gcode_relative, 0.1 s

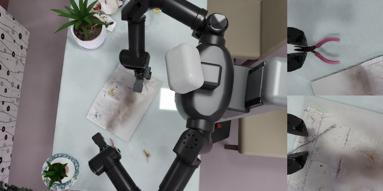R 266 -103 12, 0 0 -100, 100 -5 0, 35. L 343 359 39, 1 0 -100, -69 -72 0, 13. Camera 201 245 1535, 3 -16 -99, -98 -17 0

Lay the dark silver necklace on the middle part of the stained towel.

T1 G91 G1 X0.0 Y0.0 Z0.0 A0.0 B0.0 C0.0 S33.9
T2 G91 G1 X1.1 Y0.1 Z-5.0 A0.0 B-0.2 C0.0 S0.0
